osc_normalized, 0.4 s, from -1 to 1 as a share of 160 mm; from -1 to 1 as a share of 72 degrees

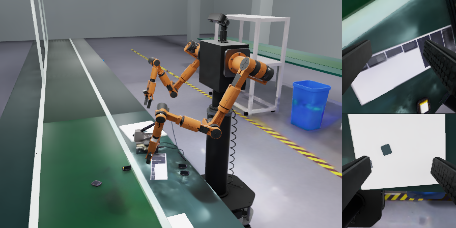R 378 -399 186, 25 2 -97, -1 -100 -2, 72. L 524 188 87, 5 -46 -88, -58 -74 35, 65. Camera 938 1681 912, -32 -88 -34, -94 34 0

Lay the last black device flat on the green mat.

[0.000, 0.000, 0.000, 0.000, 0.000, 0.000, -0.99, 0.409, -0.090, 0.029, -0.092, 0.033, 0.385, -0.85]
